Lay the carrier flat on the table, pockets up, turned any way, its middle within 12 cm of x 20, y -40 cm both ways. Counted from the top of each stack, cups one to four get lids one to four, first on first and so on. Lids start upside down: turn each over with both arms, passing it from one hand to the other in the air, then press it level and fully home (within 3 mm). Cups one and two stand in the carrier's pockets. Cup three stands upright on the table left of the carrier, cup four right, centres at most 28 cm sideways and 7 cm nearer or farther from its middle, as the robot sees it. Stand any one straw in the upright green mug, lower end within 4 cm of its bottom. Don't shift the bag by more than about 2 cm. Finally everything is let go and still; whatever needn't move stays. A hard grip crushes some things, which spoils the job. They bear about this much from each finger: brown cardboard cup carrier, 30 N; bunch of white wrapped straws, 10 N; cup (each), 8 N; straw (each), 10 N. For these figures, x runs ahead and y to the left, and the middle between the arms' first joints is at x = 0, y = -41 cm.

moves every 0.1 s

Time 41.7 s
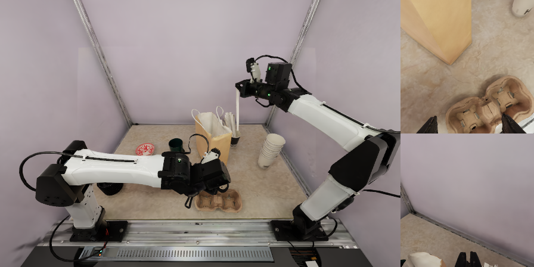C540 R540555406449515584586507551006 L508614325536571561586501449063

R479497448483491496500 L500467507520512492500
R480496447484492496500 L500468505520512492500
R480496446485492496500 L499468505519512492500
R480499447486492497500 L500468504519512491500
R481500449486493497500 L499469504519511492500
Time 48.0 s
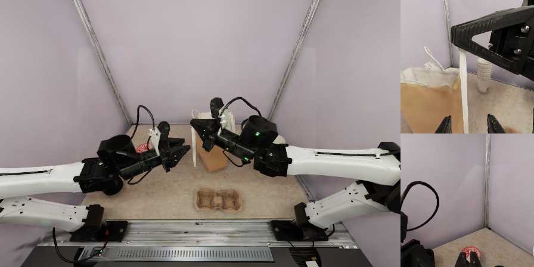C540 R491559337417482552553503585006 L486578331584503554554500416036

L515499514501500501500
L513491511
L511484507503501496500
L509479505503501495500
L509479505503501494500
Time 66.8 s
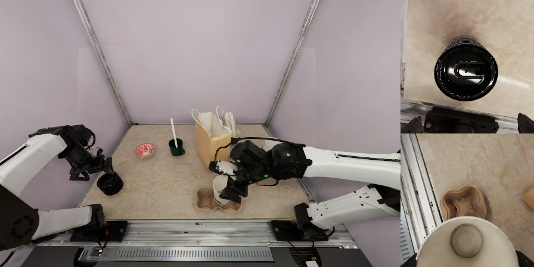C540 R518620315447583517533502594087 L387629332503600506595495530093

R494508497 L494494478493501502500
R494508497 L495494479493501502500
R495508498501498501500 L496494479493501502500
R496506499 L498494481494501501500
R497504500 L499494483495501501500
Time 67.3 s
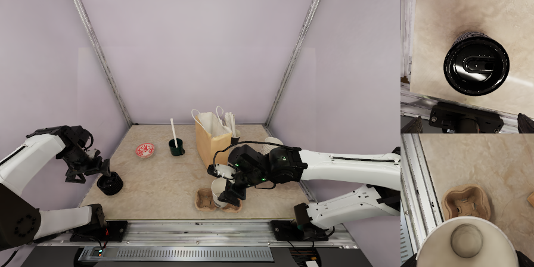C540 R517623314446583516531502595087 L385629330500600503595499531093

R497501500 L500494485496501500500
R498501499 L501495486496501500500
R499501499 L501495486496502500500
L501495486496502500500
L501495487496501500500
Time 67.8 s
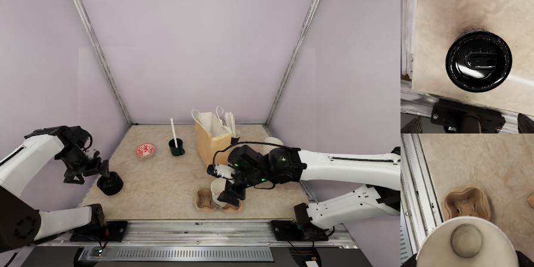C540 R517623314446583516531502595087 L384628328500600502595500531093

L501496490497501499500
L501497495
L500497499
L500497502
L500498503
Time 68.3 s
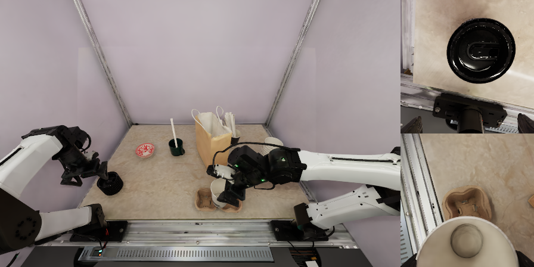C540 R517623314446582516531502595087 L385627326500600499595500530093

L500500502
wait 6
R487500504501501502500
R477501507502501504500
R475501508502501504500
R473499509502501505500
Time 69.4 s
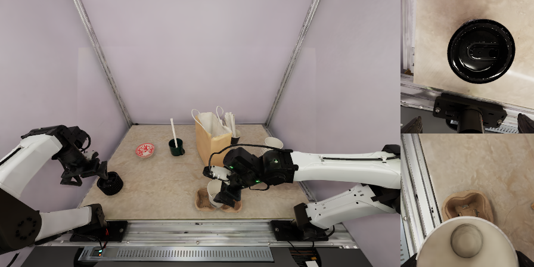C540 R513626314445582516530501595087 L384627326500600499595500530093

R473493510502501506500
R473490510502501507500
R474489509502501507500
R477488508502501507500
R482487507502501506500
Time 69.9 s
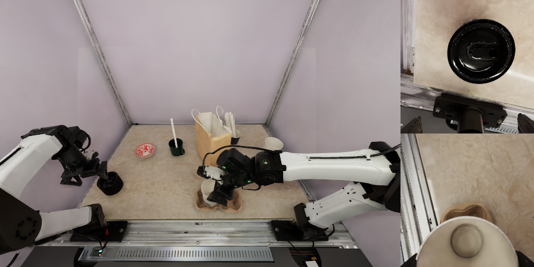C540 R507627316443580517530501595087 L384627326500600499595500530093

R484489506501501504500
R486493506
R487496505500501502500
R488498505500501501500
R489497505
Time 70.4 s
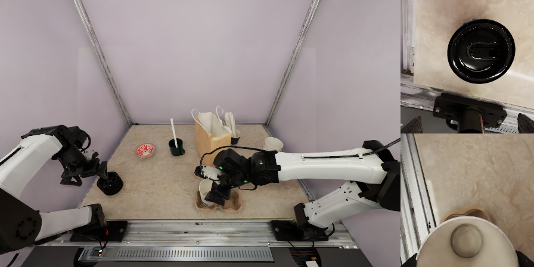C540 R505629317444581517530501595087 L384627326500600499595500530093

R489494504
R491492504
R491492504
R492491504
R492492504
R493492503
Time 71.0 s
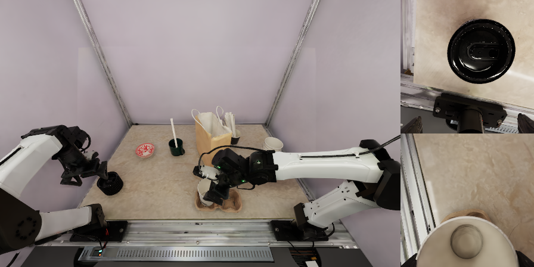C540 R504628317443580517530501595087 L384627326500600499595500530093

R495494503
R498497502
hold
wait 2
R501503501500501499500
R501507500500501498500
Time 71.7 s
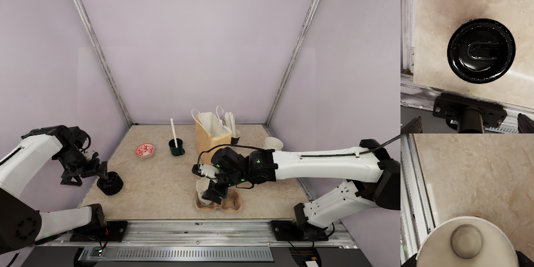C540 R503627318442580518530501595087 L385627326500600499595500530093

R500509500499501497500
R500510500499501497500
R500510500499500497500
R501509500499500497500
R501509500499500497500
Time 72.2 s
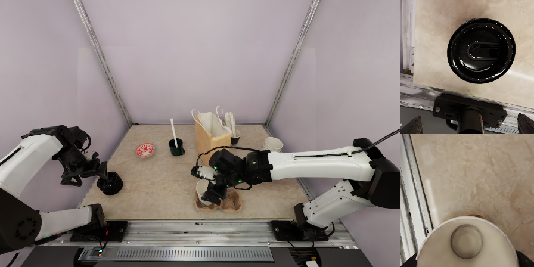C540 R502631318445582517530501595087 L385627326500600499595500530093

R501509500499500497500
R501509499
R501509499
R501510499
R502513499500500500500
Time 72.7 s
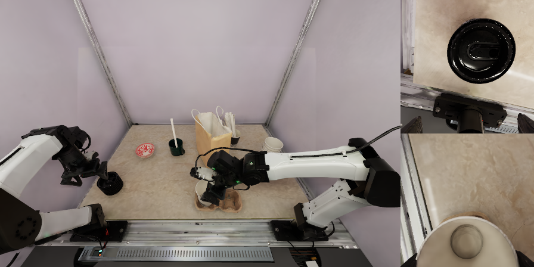C540 R501632318445582517530500595087 L385627326500600499595500530093

R503514499
R506517498
R506518498
R506520498499500499500
R507521498
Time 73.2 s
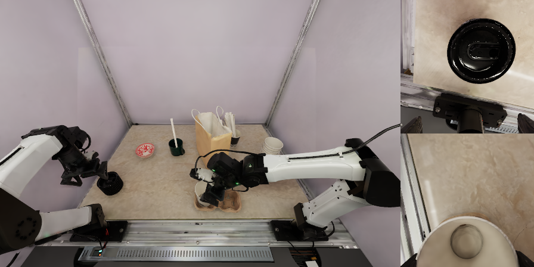C540 R501635318444581517530501595087 L385627326500600499595500530093

R507519498
R506514498
R505511497
R506511497
R506511497
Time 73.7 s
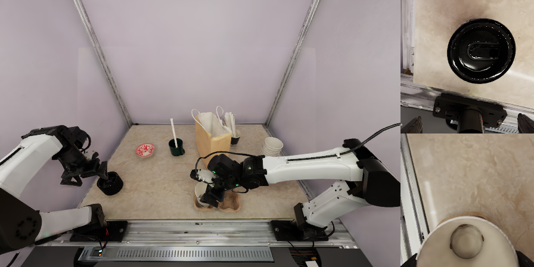C540 R501636319443580518530501595087 L385627326500600499595500530093

R507512497
R507510497
R504507497
R502503498
R501501498
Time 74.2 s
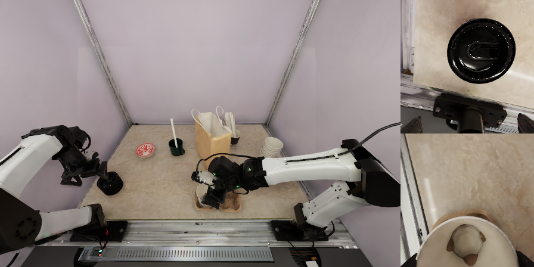C540 R502639318445582517530501595087 L385627326500600499595500530093

hold
hold
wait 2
R501500500500500500508
R501500500500500500508
R500500500500500500506
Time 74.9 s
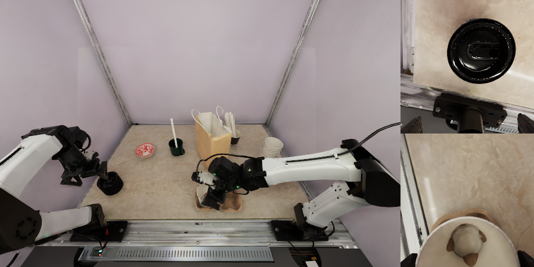C540 R503639318445582517530501595094 L385627326500600499595500530093

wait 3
R500488500
R500477500
R500458501
R499438502
R513440507501506502500
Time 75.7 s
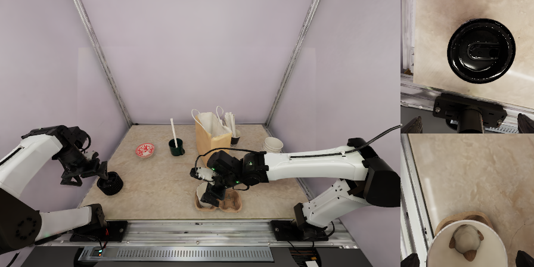C540 R501630318445582517531501595094 L385627326500600499595500530093

R530454511500511500500
R540474513499513498500
R545484519498517496500
R546489521499518496500
R549492521499519496500
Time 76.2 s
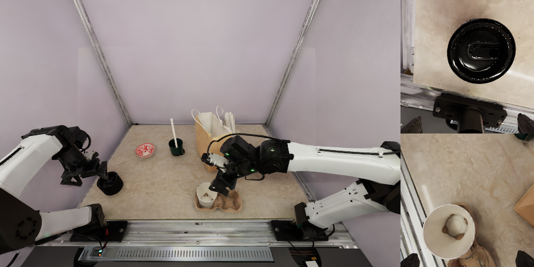C540 R513619324447581524544503590094 L385627326500600499595500530093

R551493521499519496500
R552493521499520496500
R550494520499519496500
R551495520498519496500
R551496519498519496500
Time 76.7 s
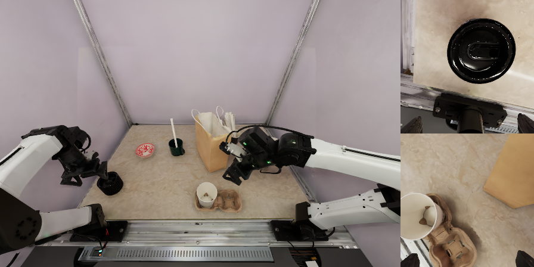C540 R529615332454582534564504577094 L385627326500600499595500530093

R550496518498519496500
R550496517498518496500
R550496517498518496500
R550496517498518496500
R549495516499517496500
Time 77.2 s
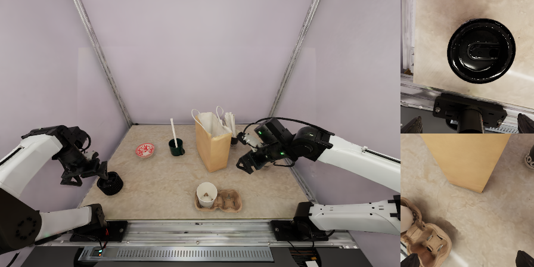C540 R547613341464583543581504559094 L385627326500600499595500530093

R548493515500517497500
R547492515500516497500
R546490515501516498500
R545489516501515498500
R543487516502514498500
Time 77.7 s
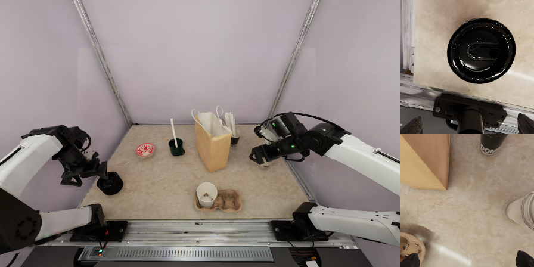C540 R565612349478584550593503536094 L385627326500600499595500530093

R542485516502513499500
R541483516503512499500
R541482516503512499500
R540484517502512499500
R537486517502512499500
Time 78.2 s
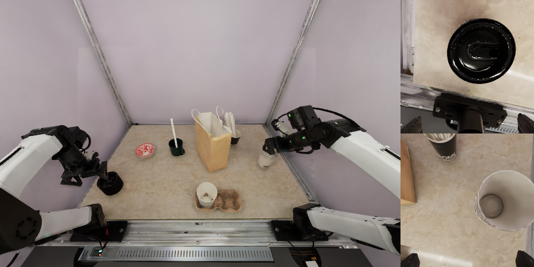C540 R583608356492583555599501514094 L385627326500600499595500530093

R533489516501511499500
R522491512501507499500
R514496512502503500500
R507500512
R505503513503500500500
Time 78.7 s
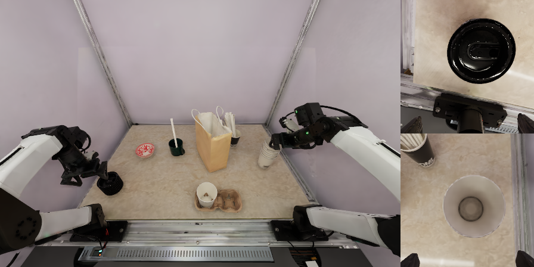C540 R592608360498583555600501503094 L385627326500600499595500530093

R504506514
R503509512
R504508511
R503506510502499499500
R503505510
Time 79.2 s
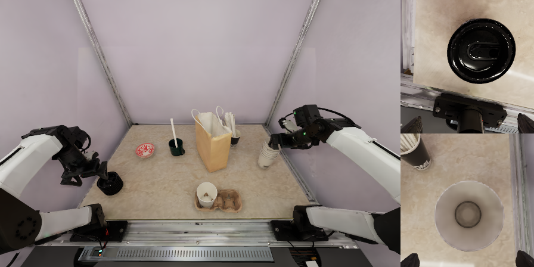C540 R593612363498583556600501501094 L385627326500600499595500530093

R503505510
R503504508502500499500
R501502506
R500500504
R500499504
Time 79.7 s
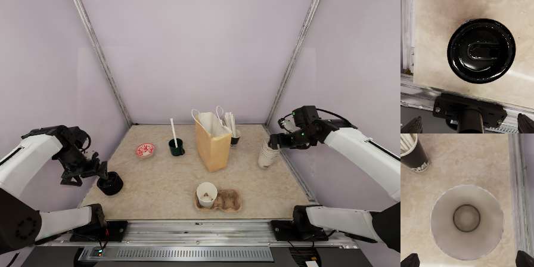C540 R594613364499583556600501501094 L385627326500600499595500530093

R500500503
R500500502
hold
hold
hold
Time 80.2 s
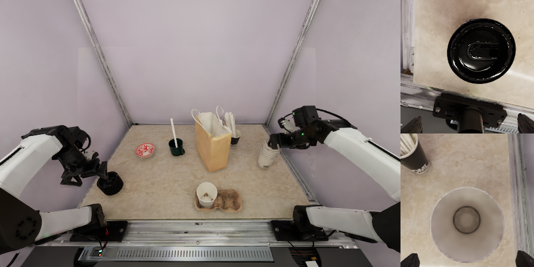C540 R594613365499582557600501501094 L385627326500600499595500530093

hold
hold
hold
R500506506
R500510513
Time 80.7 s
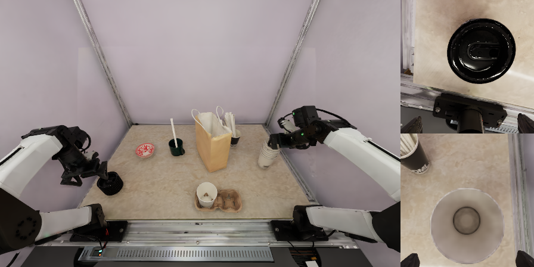C540 R594614366499582557600500502094 L385627326500600499595500530093

R500510512
R500509514
R500506513
R500505514
R500504510
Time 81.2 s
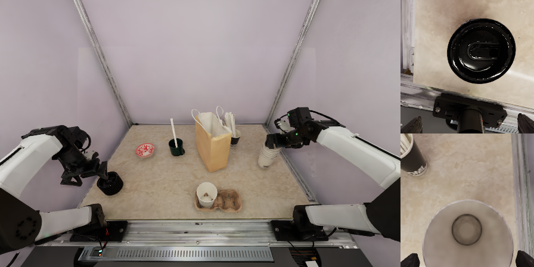C540 R593618370499583556600500502094 L385627326500600499595500530093

R500503508
R500503508
R500504508
R500506509
R500506509
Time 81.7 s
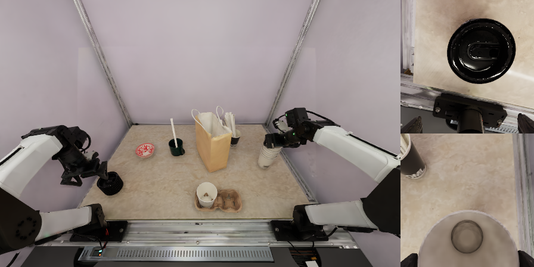C540 R593620373499582557600500502094 L385627326500600499595500530093

R500503507
R500501504
hold
hold
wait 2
R500500500500500500491
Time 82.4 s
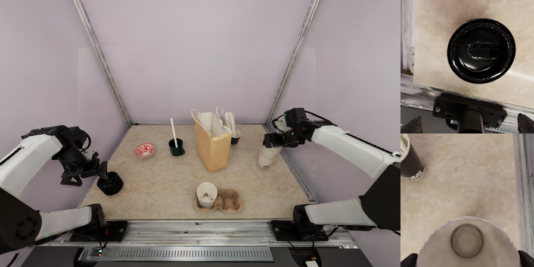C540 R593620374499582557600500502093 L385627326500600499595500530094

R500500500500500500491
R501500500500500500494
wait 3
R501488497
R501477495
R501453493
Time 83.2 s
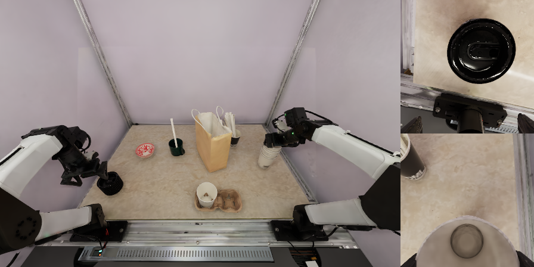C540 R593618374499582557600500502087 L385627326500600499595500530094

R501432492
R500420491
R499425487497500500500
R493452477493493500500
R487475469491486499500
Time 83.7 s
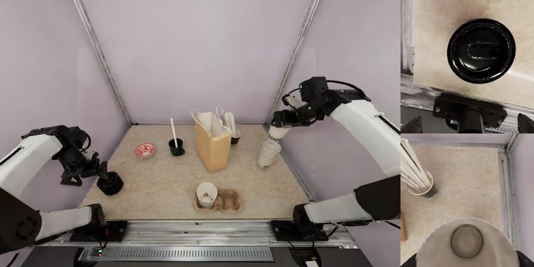C540 R593589375498578563600500504087 L385627326500600499595500530094

R479497460490479499500
R473503459493474499500
R470500459497471500500
R467500458499469501500
R465504459498468501500
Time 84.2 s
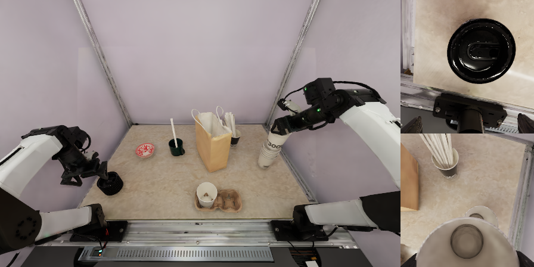C540 R585589364483581556595499531087 L385627326500600499595500530094

R465507460497467501500
R465510461497467501500
R466510461497467501500
R467510460498468501500
R467510460498468501500
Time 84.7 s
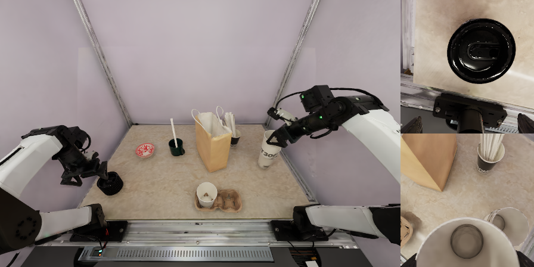C540 R574593353465582545578498563087 L385627326500600499595500530094

R468512460498468501500
R468513460497468501500
R469516460497468502500
R469517459497468502500
R470518459497468502500
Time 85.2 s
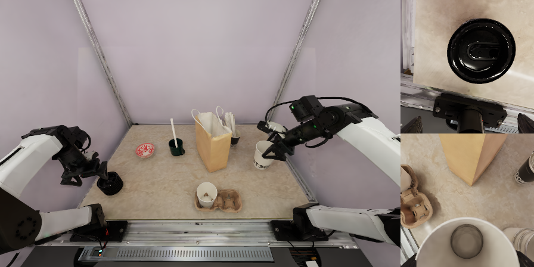C540 R563599342452583529550499587087 L385627326500600499595500530094

R470517459498468502500
R471517460498469502500
R473518461498469502500
R473518463499470503500
R473517465499470504500
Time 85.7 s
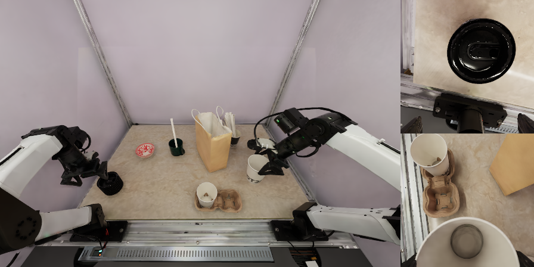C540 R553608330447584507515501599087 L385627326500600499595500530094

R473518467499470504500
R476516471499471504500
R482512478499478504500
R487514484498485503500
R490514487498490503500
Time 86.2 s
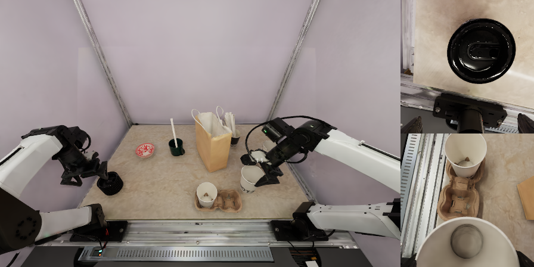C540 R547616323446584493487500599087 L385627326500600499595500530094

R492514488498493503500
R492512489498494503500
R493509490498496503500
R493506490498496503500
R494505490497496503500
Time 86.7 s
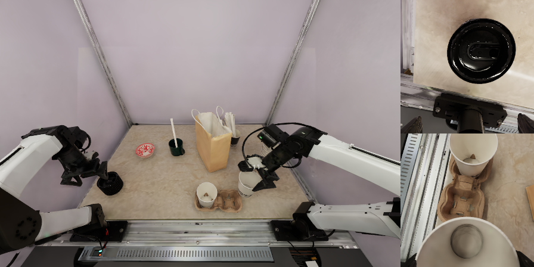C540 R545621321447584491483500599087 L385627326500600499595500530094

R495505490497497503500
R495505490497497503500
R496504489497497503500
R496500490497497503500
R496497490497497503500
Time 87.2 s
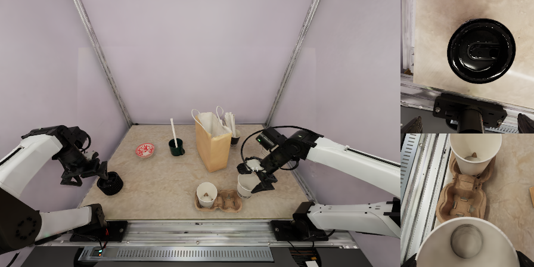C540 R545624321446584491482500598087 L385627326500600499595500530094

R497496490497497503500
R497496490497497503500
R497496490497498503500
R498497491497498502500
R499498493
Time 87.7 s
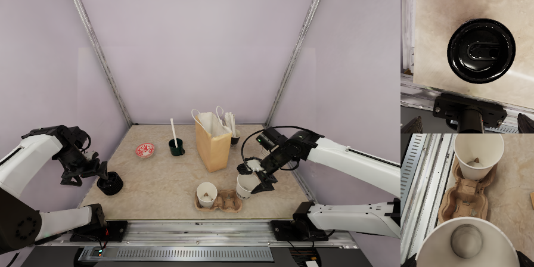C540 R544623320444582489480500598087 L385627326500600499595500530094

R501500495
R502501496
R502501497
R502501498
R502501499
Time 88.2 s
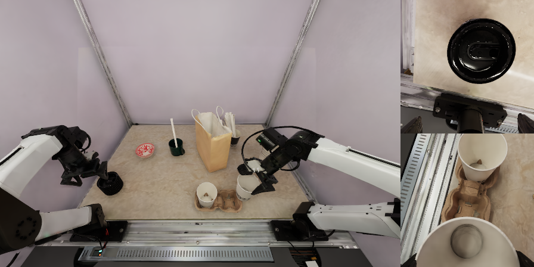C540 R544623319444582487479501598087 L384627326500600499595500530094

hold
hold
hold
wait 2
R487501498502500502500
R476502495503500504500
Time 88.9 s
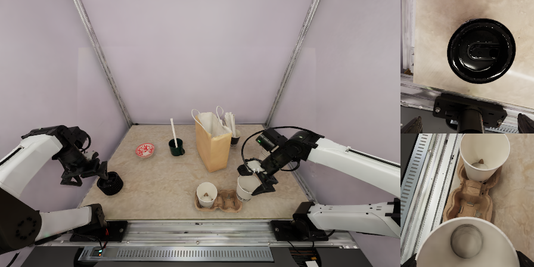C540 R543624317444582486478502597087 L384627326500600499595500530094

R474502496504501504500
R474500502505503505500
R476498508506506505500
R476499508507505505500
R478499508506505504500
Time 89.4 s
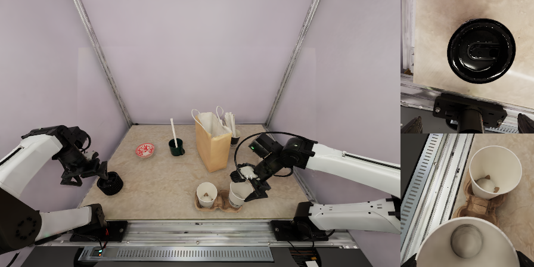C540 R535625313442580485475500597087 L384627326500600499595500530094

R481499510506505504500
R485501511505505502500
R488504511504505501500
R489507511503504499500
R490509510502504498500
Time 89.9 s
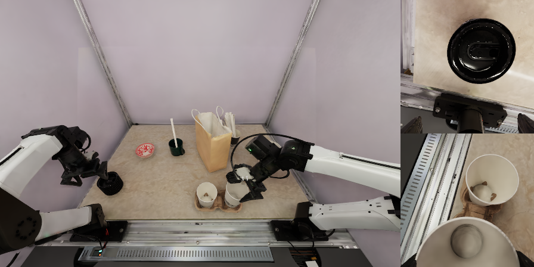C540 R531625313441579487477499597087 L384627326500600499595500530094

R491509510502503498500
R493505510503503499500
R494503510503503500500
R495501509503503501500
R495501509503503501500
R495501509503503501500
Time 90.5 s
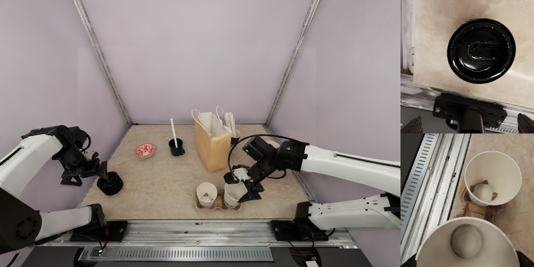C540 R530627313442580487477500597087 L384627326500600499595500530094

R495501509503503501500
R496501508503502500500
R497501506
R498501503
hold
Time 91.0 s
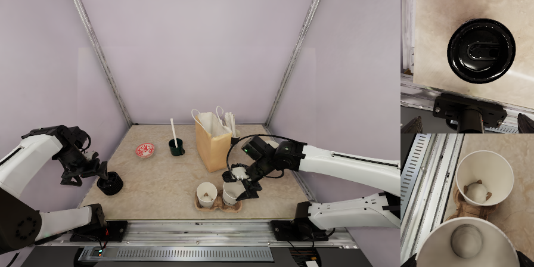C540 R529627316441580490480498598087 L384627326500600499595500530094

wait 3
R500502499499500500500
R500505499498500498500
R500508500498500497500
R500509500497500497500
R500509500497500497500
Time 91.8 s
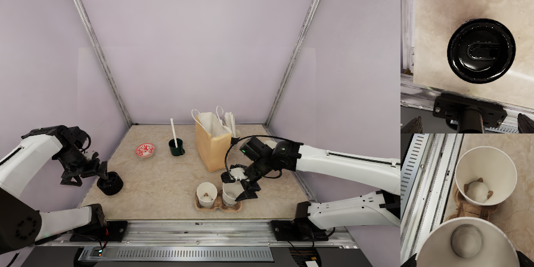C540 R529630316443582489480500598087 L384627326500600499595500530094

R500509499497500497500
R500509499497500497500
R500509499497500497500
R500509499
R501509499499500500500
